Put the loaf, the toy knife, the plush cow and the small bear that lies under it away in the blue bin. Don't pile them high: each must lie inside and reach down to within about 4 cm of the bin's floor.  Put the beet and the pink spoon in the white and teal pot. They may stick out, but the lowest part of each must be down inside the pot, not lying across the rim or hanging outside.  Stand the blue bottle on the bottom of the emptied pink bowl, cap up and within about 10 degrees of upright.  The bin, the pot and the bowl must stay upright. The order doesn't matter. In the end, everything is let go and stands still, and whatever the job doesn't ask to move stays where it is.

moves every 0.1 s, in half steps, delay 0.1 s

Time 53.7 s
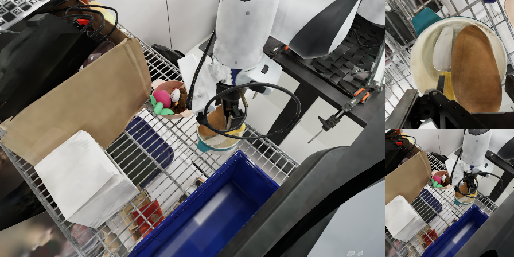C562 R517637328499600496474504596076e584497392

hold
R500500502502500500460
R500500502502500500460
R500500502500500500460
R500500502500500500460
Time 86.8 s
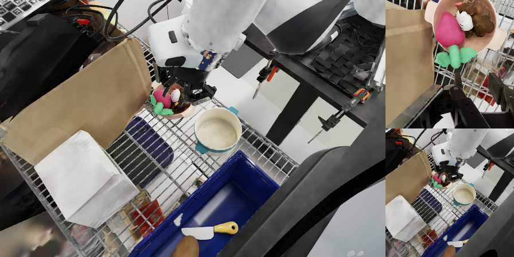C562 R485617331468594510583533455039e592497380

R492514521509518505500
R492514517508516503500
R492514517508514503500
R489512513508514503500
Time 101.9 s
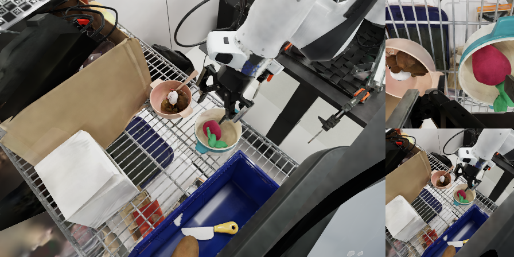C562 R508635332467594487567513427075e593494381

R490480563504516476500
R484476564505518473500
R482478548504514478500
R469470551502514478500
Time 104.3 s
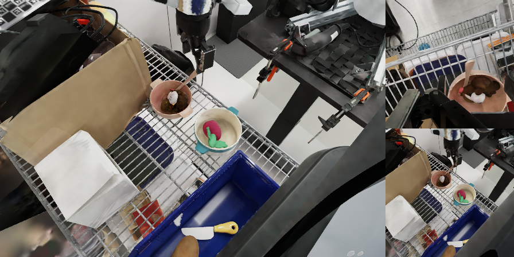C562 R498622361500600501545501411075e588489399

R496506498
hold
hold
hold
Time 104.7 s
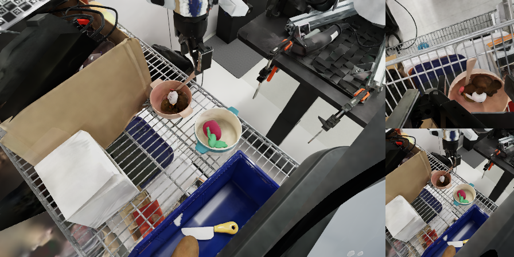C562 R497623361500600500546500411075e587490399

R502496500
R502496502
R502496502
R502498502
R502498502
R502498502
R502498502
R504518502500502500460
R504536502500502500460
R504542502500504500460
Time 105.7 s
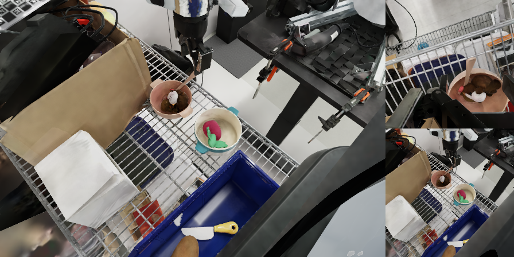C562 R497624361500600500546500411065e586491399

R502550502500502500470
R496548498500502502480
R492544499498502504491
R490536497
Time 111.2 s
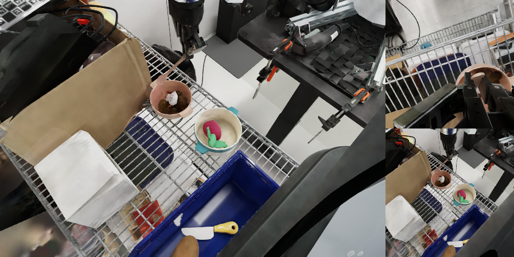C562 R495618363501600500545500411013e588489401

R498500496
hold
hold
hold
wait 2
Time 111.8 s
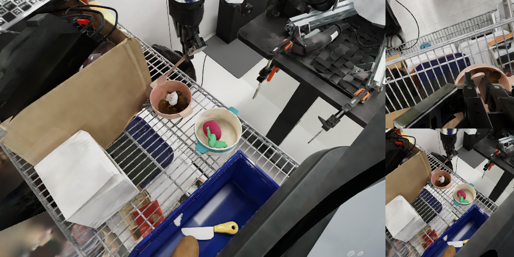C562 R495618363501600500545500410013e588489401

R503494494500490502490
R509490489500480502490
R520486482500468500490
R530482479500458500490
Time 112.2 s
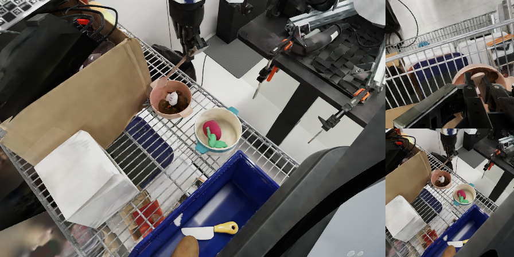C562 R495618362501600499550499413013e588489401

R540482480500452502490
R549482483502448502490
R557486488504448502490
R562488492504446504490
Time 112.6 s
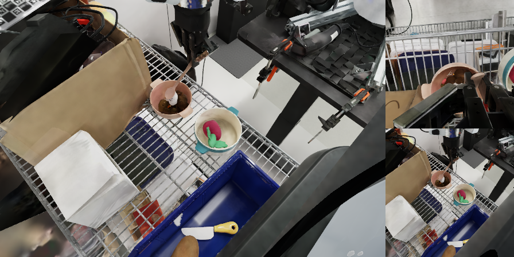C562 R499617356502600498568497427013e589488401

R562490492504446504490
R560492492502446504490
R555494489503446506490
R555496483501446506490
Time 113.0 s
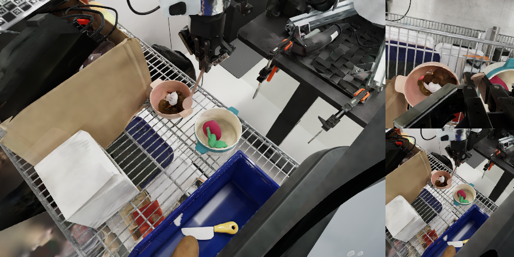C562 R506617352504600498585496448013e591486401

R557500468501446508490
R562504456501446508490
R559512448501446508490
R557518446501446508490
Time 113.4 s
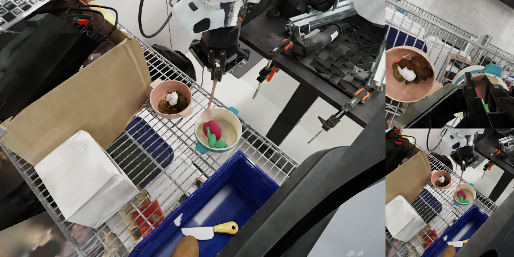C562 R514618344504600498596495472013e592485400

R541538462503450508490
R526554477503456508490
R515562489501466506490
R508562497501474506490
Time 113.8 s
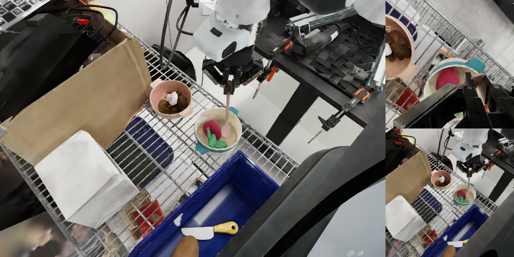C562 R520622338504600499600496496013e591486398

R502552502501482506490
R498542502501486506490
R494528503501490506490
R492522503501494508490
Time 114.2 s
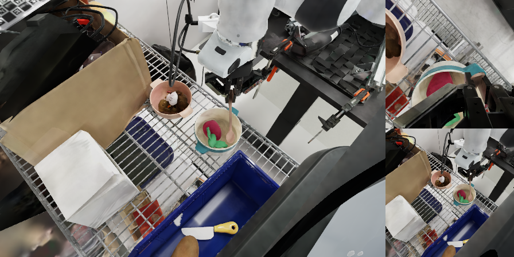C562 R522631337505600499600495504013e588490397

R488520503501496508490
R488522503501496508490
R490524503501496508490
R490524501501496506490
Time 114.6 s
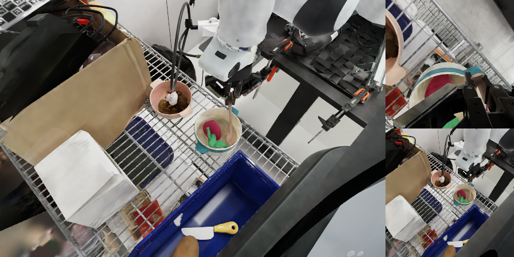C562 R522633337505600499600496505013e587491397

R490518501503496506490
R488512501503498508490
R488508501503498508490
R490506501503498508490
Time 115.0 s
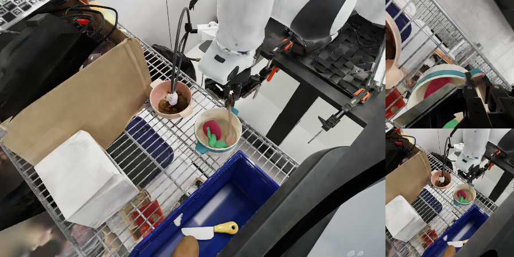C562 R522635337505600499600495505013e586492397

R490504501501498508490
R492504501503498508490
R494504501503498506490
hold
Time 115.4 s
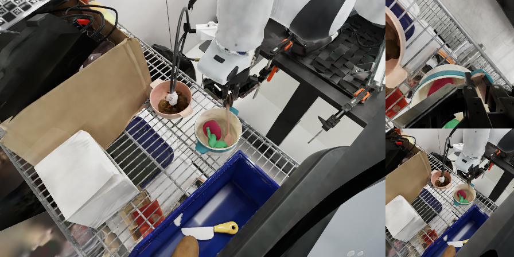C562 R520635338503600499600497507013e586493397

hold
hold
hold
hold
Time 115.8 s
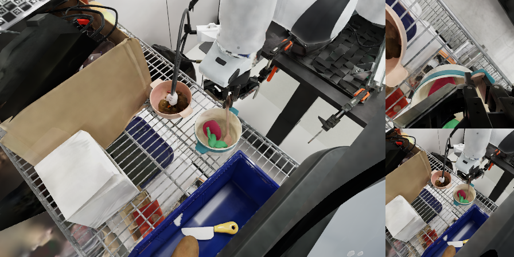C562 R520635337502600500600498507013e586493396

hold
hold
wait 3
R502500502500500500534
R502500502500500500534
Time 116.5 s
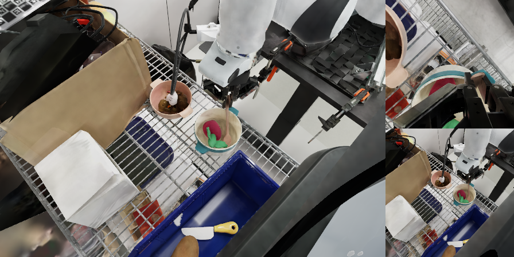C562 R520636337502600500600498507014e586493396

R502500502500500500532
R502500502500500500522
R502500502500500500513
hold
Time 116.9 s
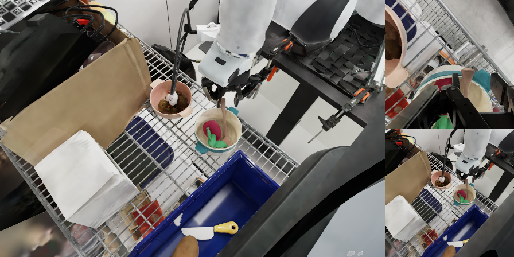C562 R520636337502600500600498507045e586493396

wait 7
R498470502500490500500
R494444505502478500500
R483430510504462500500
R475424516508452497500
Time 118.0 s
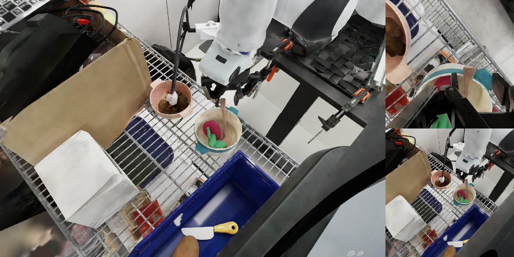C562 R519633337500600500599500511047e587492396

R468442521510446497500
R462462520510444497500
R458484518508442495500
R455498514508440495500
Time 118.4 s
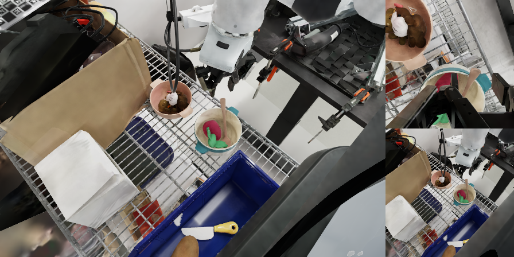C562 R515624341498600504594500535047e588489399

R449506511508440495500
R442512508508440495500
R432518505507442493500
R424522505507442493500
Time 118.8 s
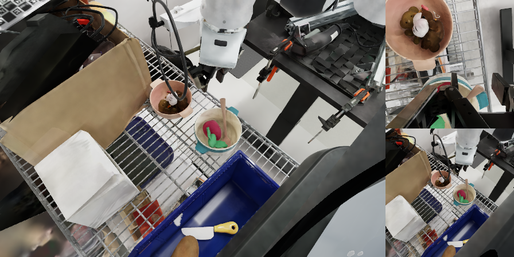C562 R508624345496600508580498560047e586490401

R418524504507444493500
R418526502505450493500
R425524497505458493500
R449520493503472494500
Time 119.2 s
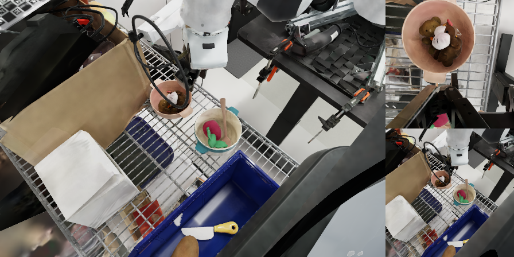C562 R498626348493599511562495579047e582496401

R457518490503476494500
R463516490501478494500
R463514491501478494500
R465514493501482494500
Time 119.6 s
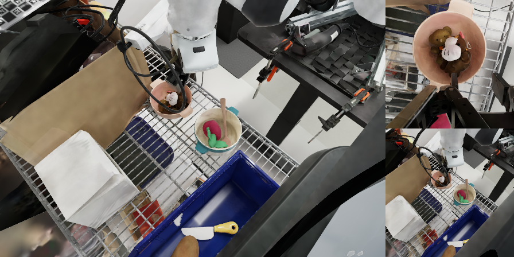C562 R492627348492599512552494585047e579500401

R469514493501484494500
R471514493501484494500
R473512493501484494500
R473512493501484494500
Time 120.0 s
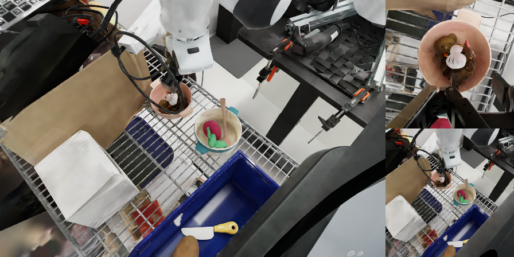C562 R489628349491599513546493588047e577503401

R479512494501488494500
R485510491499492494500
R491510491499494494500
R493508493499496494500
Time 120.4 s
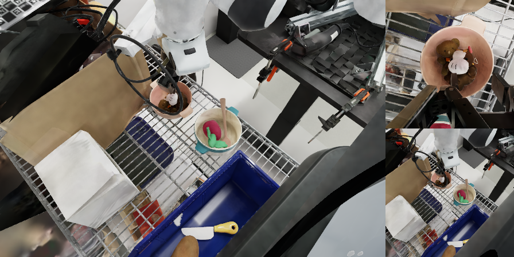C562 R486628349490599513543492590047e576504400

R495508492499496494500
R495508492499496494500
R495508492499496494500
R495506494
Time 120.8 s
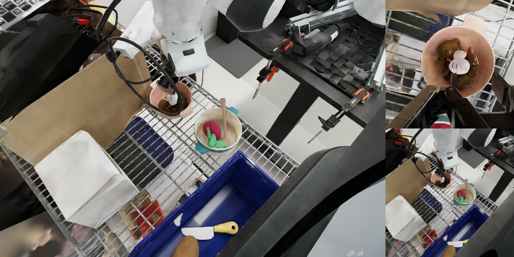C562 R486629348492599513541491591047e576505400

R498504496
hold
hold
R504498498
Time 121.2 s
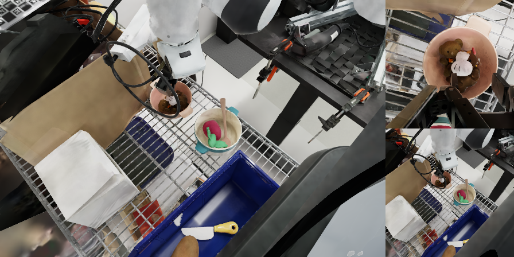C562 R485630348493599513540491591047e575507400

R504496500
R504498500
R504498500
R504498500
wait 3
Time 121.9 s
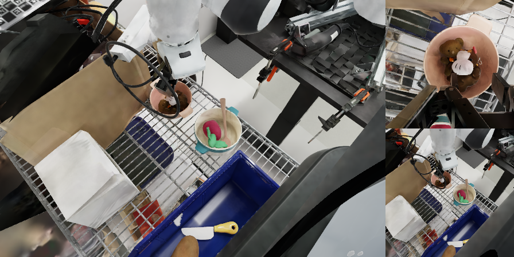C562 R485630348493599513541491591047e575507400

hold
R496518502502492502500
R490540503504484502500
R486558505504484504500
R482568506502488504500
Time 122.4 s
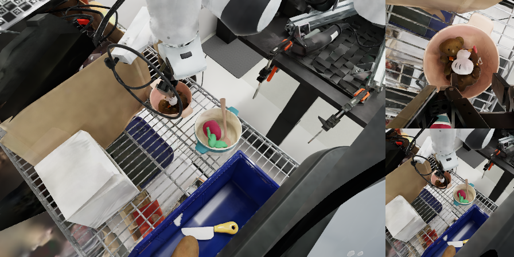C562 R486631348494599513537490592047e574508400

R476566504503494506500
R474550500501496508500
R472540499501496508500
R474534497501496508500
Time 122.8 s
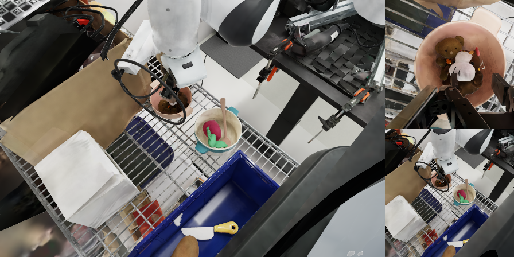C562 R487639349495599513535489593047e573512400

R474530499503496508500
R476526498503496510500
R476526498503496510500
R478528498501496510500
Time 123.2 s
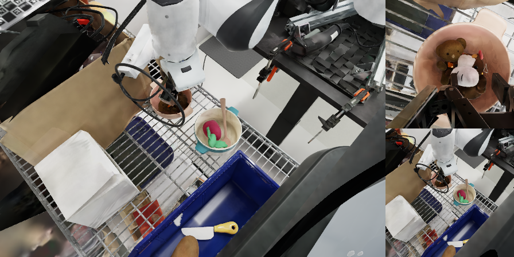C562 R486642349495599513534489593047e572515400

R478530498501498508500
R478530500501498508500
R478526500503498508500
R478520498503498508500
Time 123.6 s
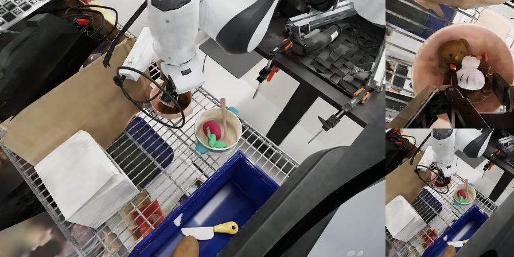C562 R486645350495599513535490593047e571516400

R478514496503498508500
R480512496503498508500
R480510498503498508500
R482510500503498508500
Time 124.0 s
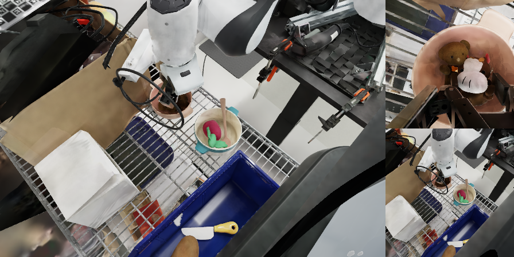C562 R485645349495599513534490593047e571517399

R484510500501498508500
R490508497
R494506499
hold
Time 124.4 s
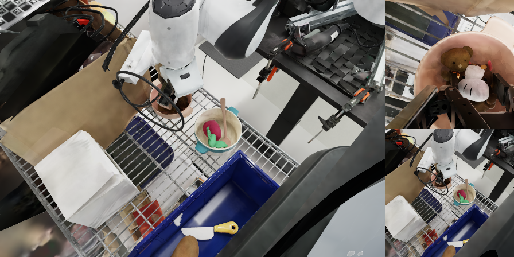C562 R483647349491599514533490594047e571518399

hold
hold
hold
hold
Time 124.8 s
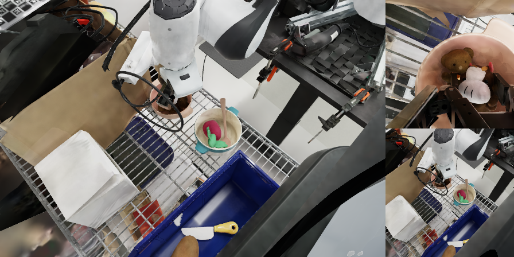C562 R483647349491599513534490594047e571519399

hold
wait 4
R502498500500500498460
R502498500500500498460
R502498500500500498460
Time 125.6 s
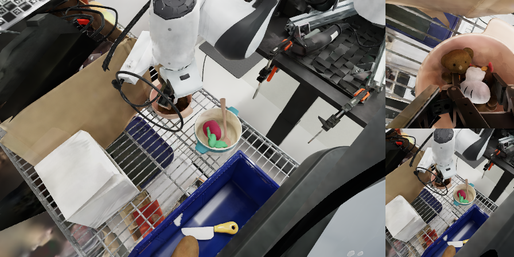C562 R483647349491599513534490594038e571519399

R502498500500500498467
R502498500500500498468
R502498500500500498468
hold
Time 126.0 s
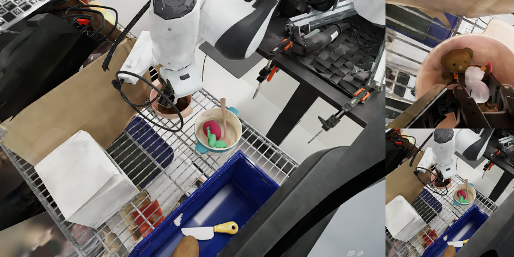C562 R482647349491599514534490594032e571519399

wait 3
R504472500
R504444500
R504406500
R504378504
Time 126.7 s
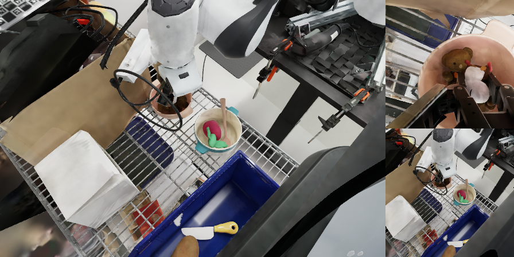C562 R482643349491599514534490593032e571517399

R511354507
R517344510
R523388512
R525436514
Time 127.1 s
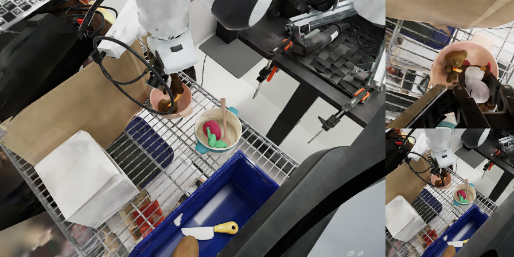C562 R479620348490599514535491593032e575507401

R527480513
R525506512
R523512510
R515504507
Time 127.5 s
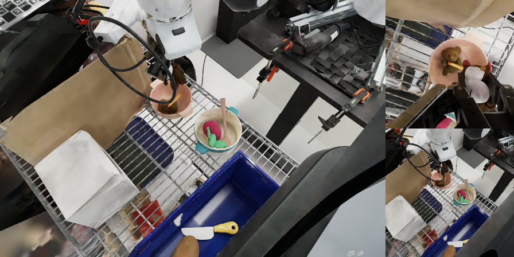C562 R482618349491599514535489593032e577503402

R506496501
R500490498
R498490496
R498494496
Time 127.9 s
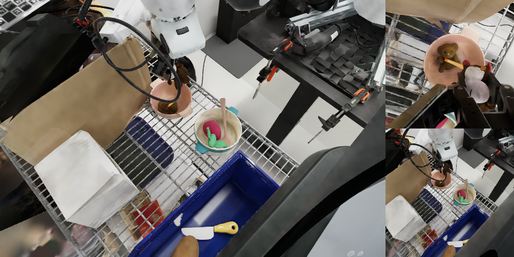C562 R483618350492599514534490594032e577502402

hold
R498504498
R498506498
R496504500
R496504500
R496504498
R507498471494508499490
R519492442489514495490
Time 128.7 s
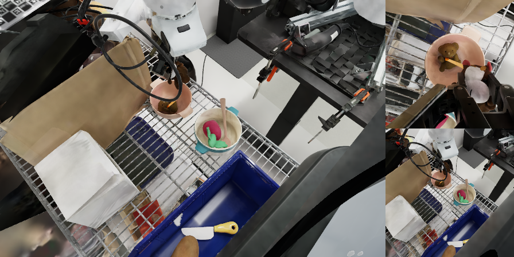C562 R483617349492599513534490594032e578501402

R517492444489514495490
R517490430491518493490
R515488422491522489490
R515488408492524485490
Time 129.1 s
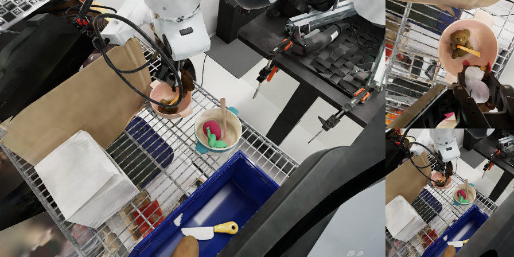C562 R487616341495600507539495592032e578501401

R509492425495520486490
R506496419495520486490
R508500415492524485490
R509500405492526481490
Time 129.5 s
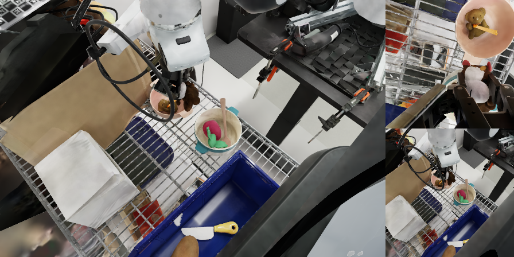C562 R490613330502600502546497589032e577504398

R505502423494522484490
R508500421494522484490
R514498418494522484490
R521494410492524485490
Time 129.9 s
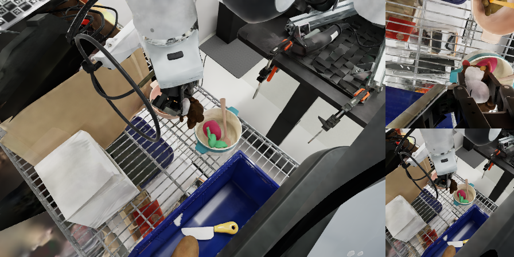C562 R493612318509600497553498584032e576510393

R515496426495520486490
R521494426497518488490
R527494423497518490490
R534490414497518490490
